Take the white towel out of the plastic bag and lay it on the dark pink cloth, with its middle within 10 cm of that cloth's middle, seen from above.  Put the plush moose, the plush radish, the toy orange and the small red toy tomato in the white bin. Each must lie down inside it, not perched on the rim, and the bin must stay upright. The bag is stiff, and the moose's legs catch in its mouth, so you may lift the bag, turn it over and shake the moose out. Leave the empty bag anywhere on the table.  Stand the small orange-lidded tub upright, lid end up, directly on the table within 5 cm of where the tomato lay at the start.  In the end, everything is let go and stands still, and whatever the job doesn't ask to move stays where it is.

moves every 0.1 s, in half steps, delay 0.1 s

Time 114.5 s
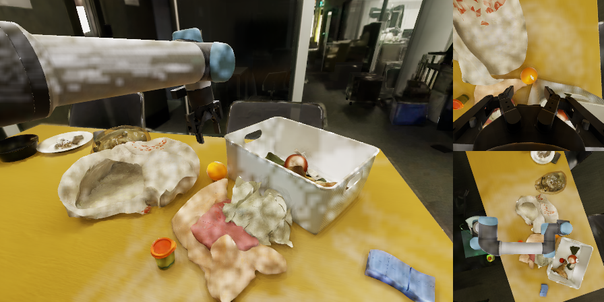C529 R483578415514599500562492578070

hold
hold
hold
hold
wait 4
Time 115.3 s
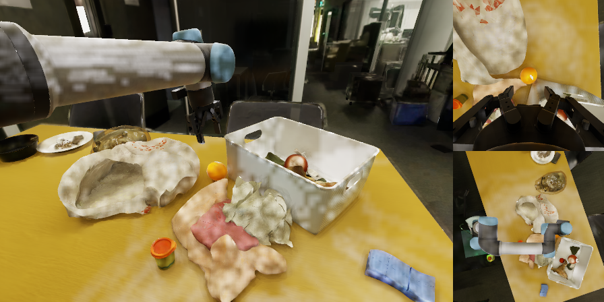C529 R484578415514599500562492578070

R500512500500500500515
R502524501500500500515
R500536503500500500515
R500542503500500500515
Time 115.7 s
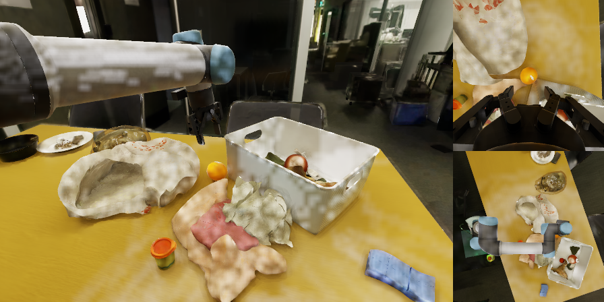C529 R484580415514599500562492578076

R500546503
R500548503
R500548503
R500544503
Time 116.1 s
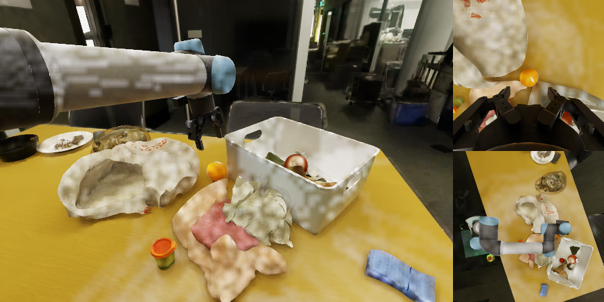C529 R484586415514599499562492578085

R503544502
R503544502
R506546502
R506548502
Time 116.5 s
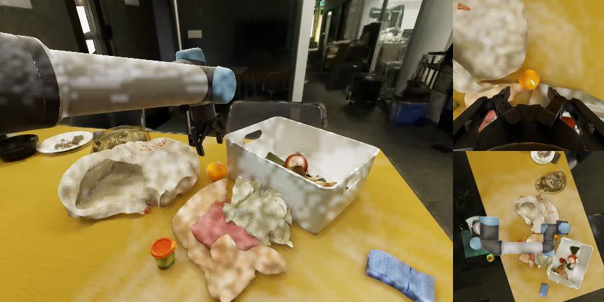C529 R484591416514599499562492578085

R507548500
R507548500
R507548500
R507544500
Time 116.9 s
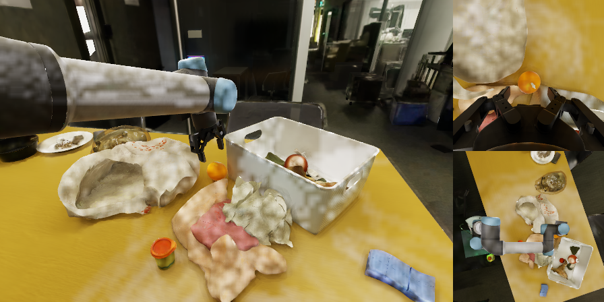C529 R485597416514599499562492578085

R507544500
R507544500
R507546500
R507548500
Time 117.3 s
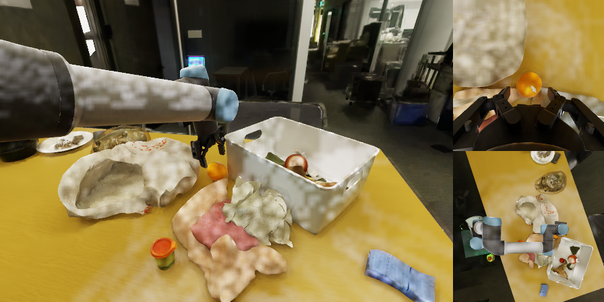C529 R486603416514599499562492578085

R507548500
R507548500
R504540501
R504534501
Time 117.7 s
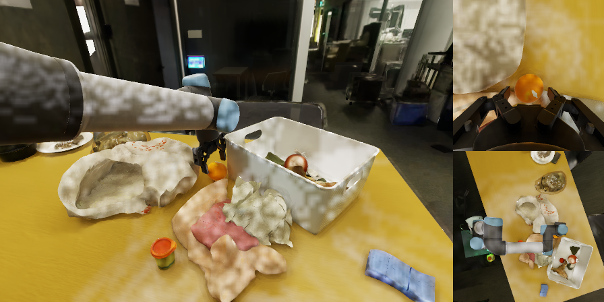C529 R486608416514599499562492578085

R504528501
R504524501
R504524501
R503518500500500500460
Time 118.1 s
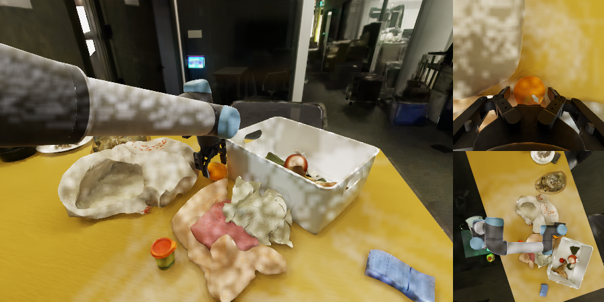C529 R487612416514599499562492578085

R503512500500500500460
R502506501500500500460
hold
R502500501500500500460
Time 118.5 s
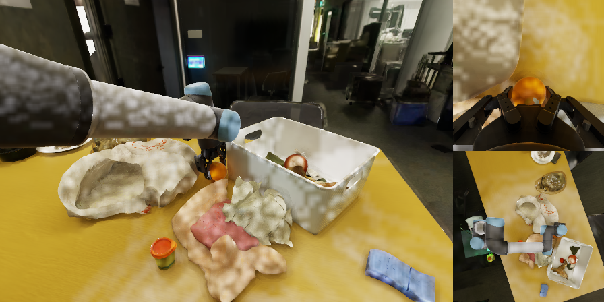C529 R487613416514599499562492578065

R502500501500500500460
R502498501500500500460
R500498500500500500460
hold
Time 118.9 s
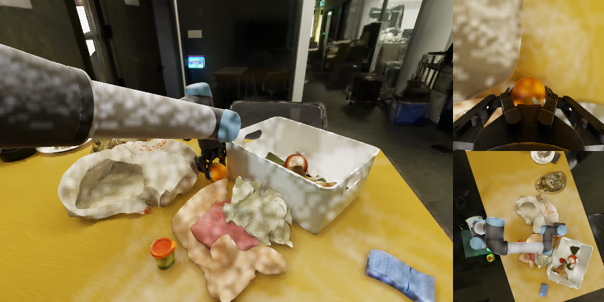C529 R487613415514599499562492578064

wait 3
R499486502
R497474500
R494464501
R494454501
R492450501
R492446501
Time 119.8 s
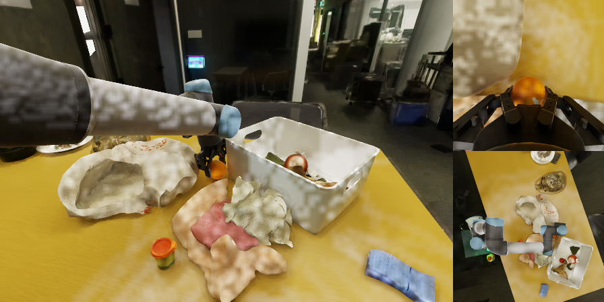C529 R487610415514599499562493578064

R492454501
R490454503
R490454503
R489450502
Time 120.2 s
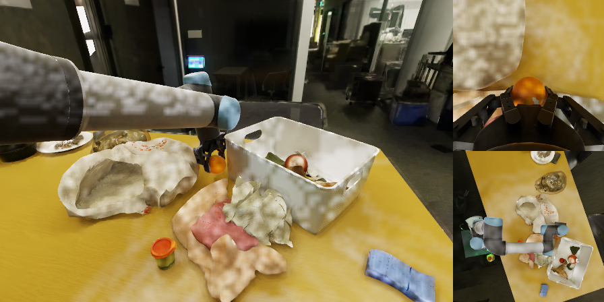C529 R486605415514599499562493578064

R489448502
R489446502
R488444504
R489454502
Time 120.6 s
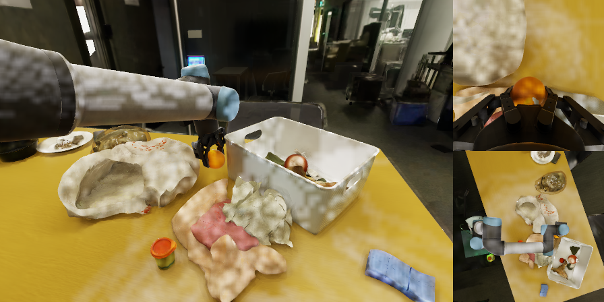C529 R486599415513599499562493578064

R489452502
R489452502
R489450502
R489448502
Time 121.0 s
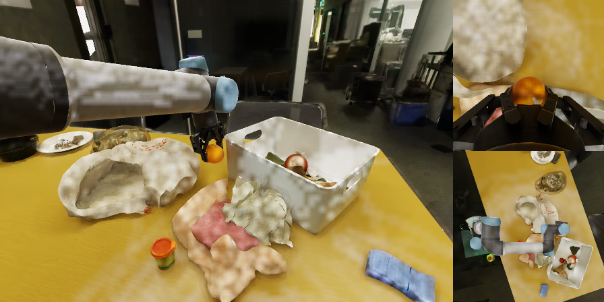C529 R485594415513599499562493578064

R488446504
R488444504
R490454503
R489454502
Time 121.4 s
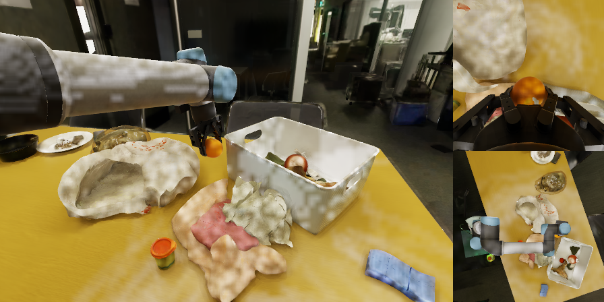C529 R484588416513599499562493578064

R489452502
R489450502
R489446502
R489446502
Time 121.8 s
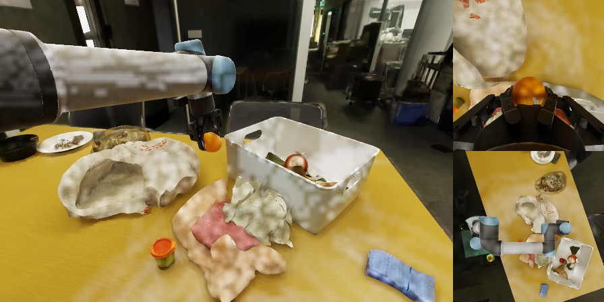C529 R484584416513599499562493578064

R489444502
R489454502
R492466501
R492476501
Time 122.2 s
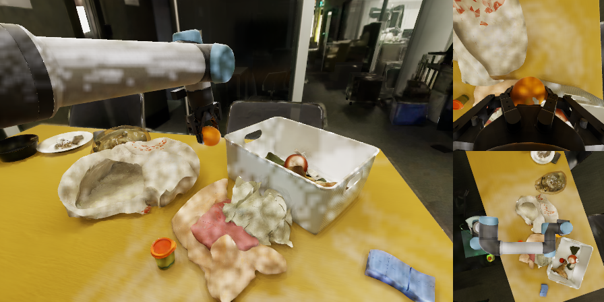C529 R483579416514599499562493578064

R493484503
R493490503
R494492501
R497496500
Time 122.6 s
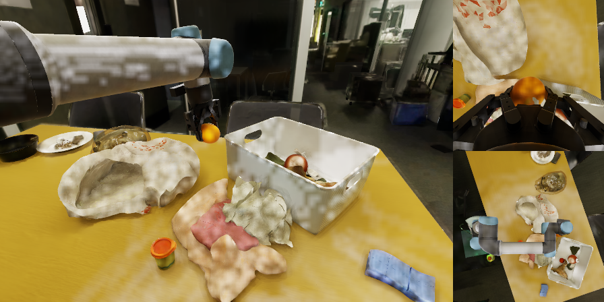C529 R482576416514599499562492578064

hold
hold
hold
hold
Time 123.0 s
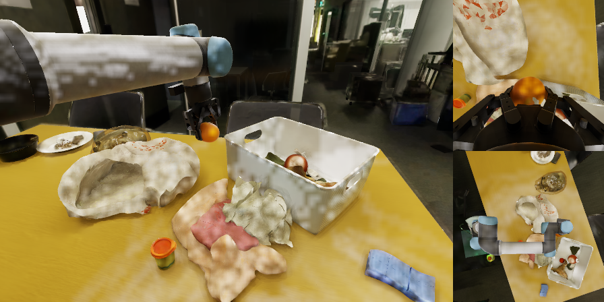C529 R482576416514599499562492578064

hold
R506496502500504500490
R521476508502514501490
R542446513502530504490
R566416517505548506490
R585390515507564507490
R596374509509576509490
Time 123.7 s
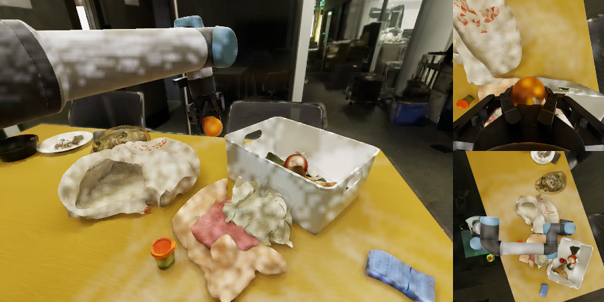C529 R487568418513599499572491569064

R596370499508580510490
R588376489506580509490
R574394481504570508490
R555422480503556507490
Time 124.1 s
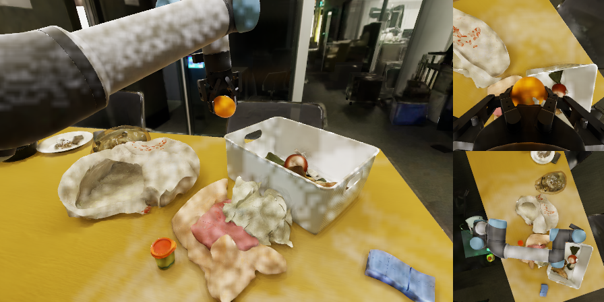C529 R498552418509600499590492542064

R536452484502536504490
R522474489500522503490
R513490492500512503490
R508498496500506503490
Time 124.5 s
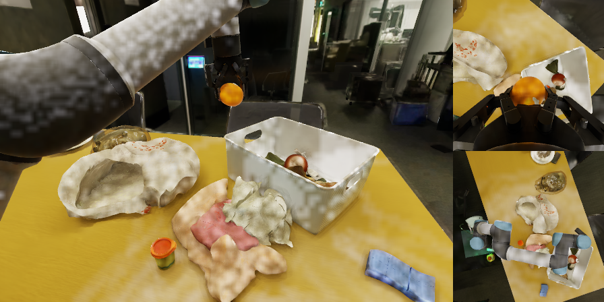C529 R502546416508600499596493529064

R507502497
R506504499
R506506499
R504504501
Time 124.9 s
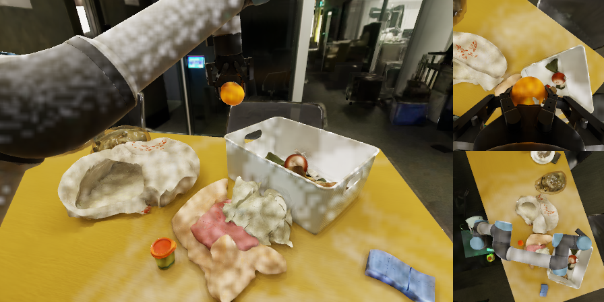C529 R502545416507600499596494527064

R502504501
hold
hold
hold
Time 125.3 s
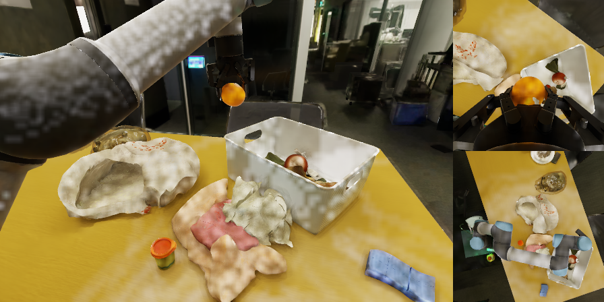C529 R503546416506600499596494527064

hold
R509516501500504500490
R536562508500518500490
R572628512503536502490
R606702509504558505490
R593680504504550505490
R603726492503562507490
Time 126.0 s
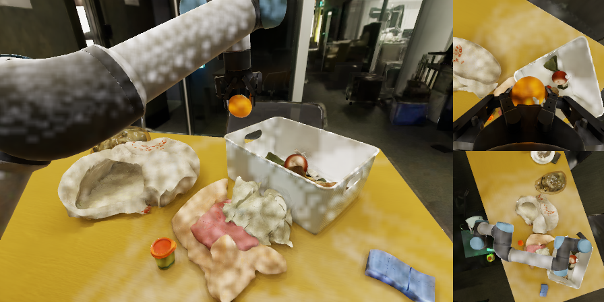C529 R512562417505600499599495511064

R604756473503570507490
R582710474503558507490
R576724461503562507490
R564708454503558507490
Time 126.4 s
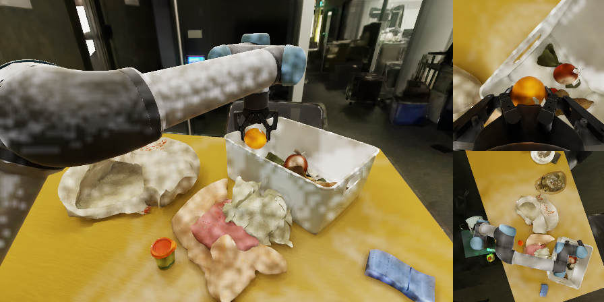C529 R523589415502600499599498485064

R549678454501548506490
R532628464500534503490
R519580477500522503490
R509544487500512500490
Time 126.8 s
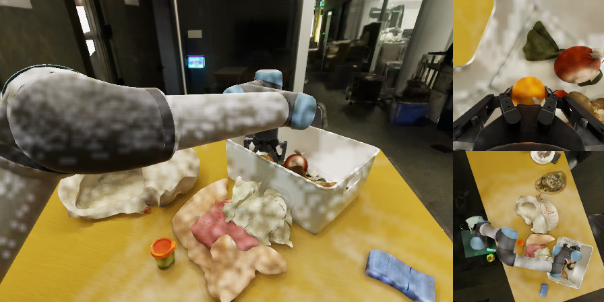C529 R528607411500600500595500468064

R505522493
R502512497
R501508496
R500504497
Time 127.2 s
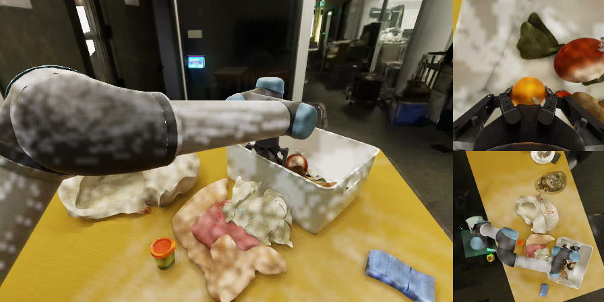C529 R529610410500600500594500465064

hold
hold
hold
hold
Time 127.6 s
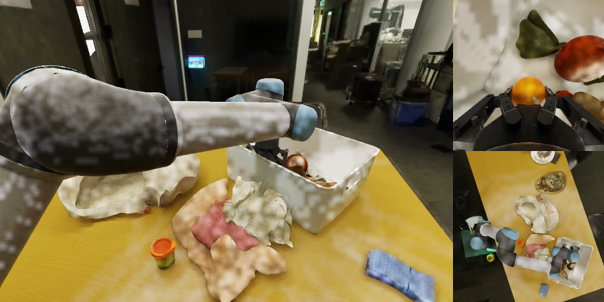C529 R529611409500600500593500464064

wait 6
R502496501502500501516
R502498501502500501516
R502498501502500501516
R500498500500500500516
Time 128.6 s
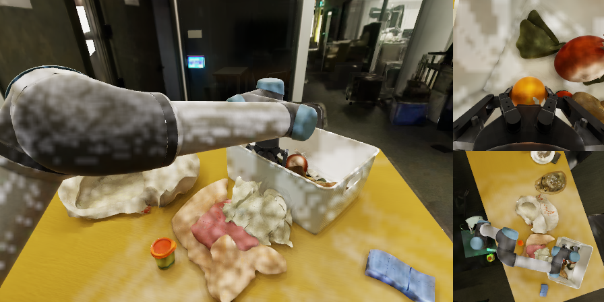C529 R529611410500600500594500465065

R500500500500500500514
hold
hold
hold
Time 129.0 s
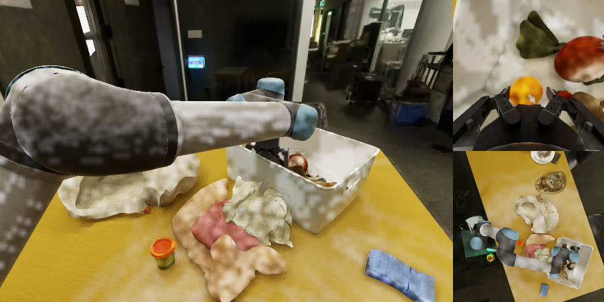C529 R529611410500600500594500465079

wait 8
R500474497
R494408488
R483318471
R466230447
R470264452
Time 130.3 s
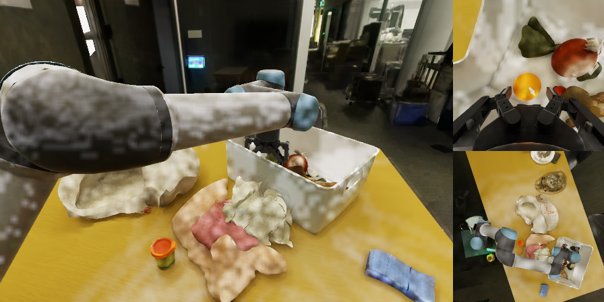C529 R528598408500600500594500465079

R454234433
R462304446
R452298437
R454330443
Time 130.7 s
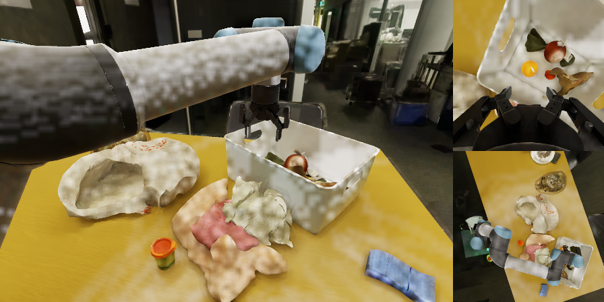C529 R523569401500600500594500465079

R465374456
R477418469
R488454482
R495478489
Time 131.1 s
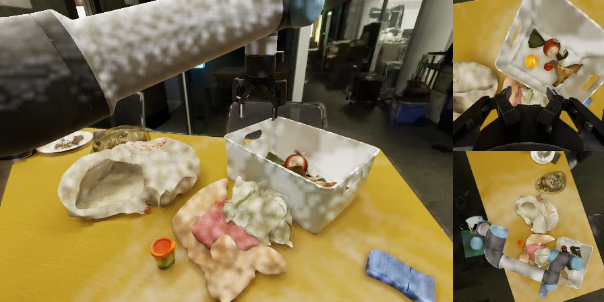C529 R519555396500600500594500465079

R499490494
hold
R503504502
R502508504
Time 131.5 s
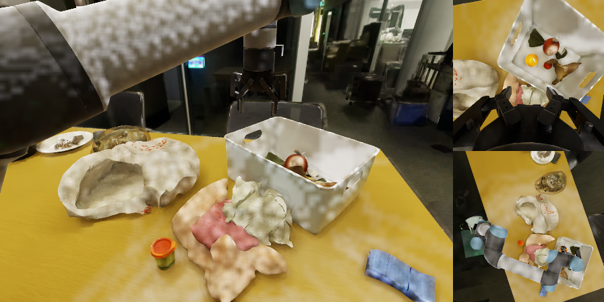C529 R518552395500600500594500465079

R502508504
R502508504
R502508504
R500508503
R500508503
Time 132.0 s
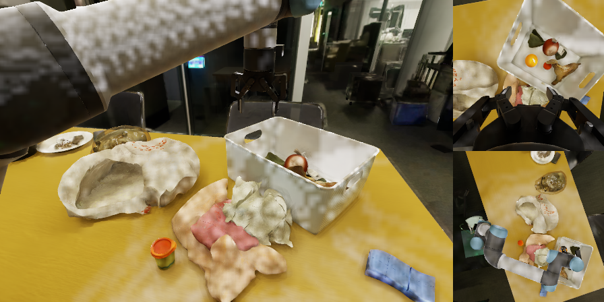C529 R519553395500600500594500465079

R499506502
hold
hold
hold
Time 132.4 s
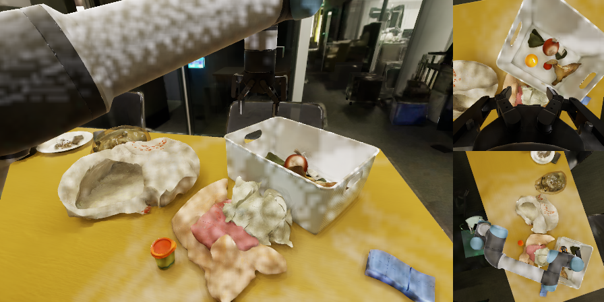C529 R519553395500600500593500464079

hold
hold
hold
hold
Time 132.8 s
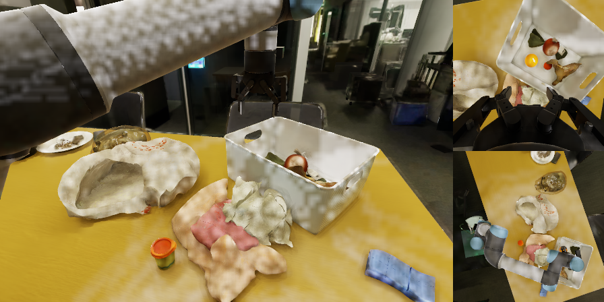C529 R519554396500600500593500464079

hold
hold
hold
hold
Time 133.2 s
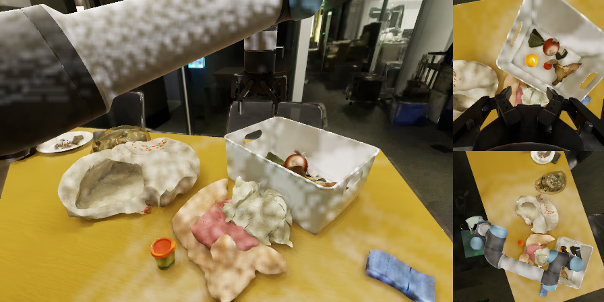C529 R519554396500600500593500465079

hold
hold
hold
hold
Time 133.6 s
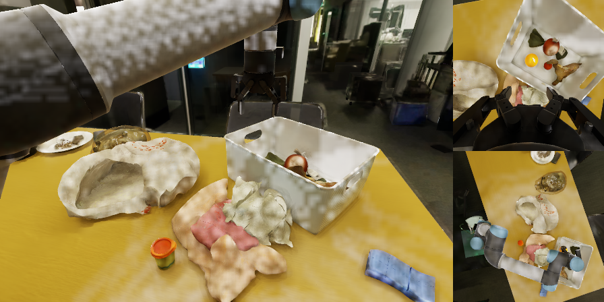C529 R519554396500600500593500465079

done
